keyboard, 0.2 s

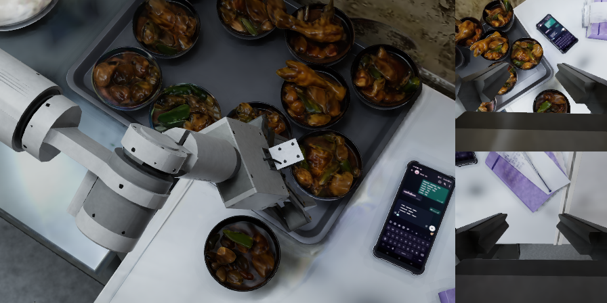R 353 865 -27, 1 100 3, 84 1 -54, 74. L 88 894 295, 44 87 21, 36 5 -93, 72. Camera 1043, 0 94 34, 100 0 0

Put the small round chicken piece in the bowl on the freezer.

L> d7 f2 w8 k1 q4 j2 z2
